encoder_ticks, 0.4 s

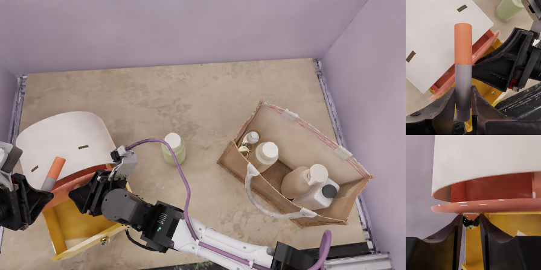R joints 66 115 87 12 8 67, 234 259 214, 50 81 -29, 22 -45 -87, 23. L joints 16 61 85 -76 29 20, 219 296 305, 64 -31 -70, -29 -95 15, 19. Camera 139 2 852, 35 -6 -93, -2 -100 5
2803,3359,3033,2183,2141,2812,23,2233,2742,3012,1180,2374,2274,19

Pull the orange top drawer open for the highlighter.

2816,3334,3007,2168,2139,2817,1,2233,2742,3012,1180,2374,2274,0
